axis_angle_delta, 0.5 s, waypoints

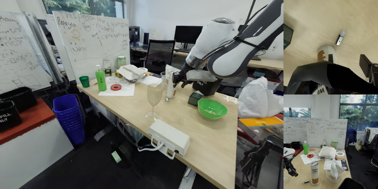R 617 -74 166, 37 -13 -92, 53 84 9, 50. Camera 327 451 451, 65 -54 -53, -63 -78 3

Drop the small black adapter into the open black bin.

position: 5.0 -2.3 -8.9; rotation: -0.17 -0.67 -0.72 2.1; gripper: 5.0
